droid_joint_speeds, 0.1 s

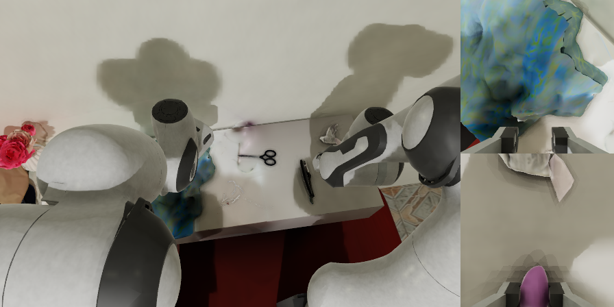R joints -33 21 9 -150 -18 170 39, 393 -351 25, -1 1 -100, -2 -100 0, 20. L joints -5 1 -9 -153 1 154 -14, 402 109 129, -1 1 -100, 70 -71 -1, 27. Camera 27 43 947, 45 -6 -89, -14 -99 0

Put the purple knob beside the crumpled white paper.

[0.03, 0.05, -0.03, 0.02, -0.01, 0.03, 0.01, 0.78, -0.21, 0.26, -0.03, 0.27, 0.10, 0.01, -0.75, 0.62]
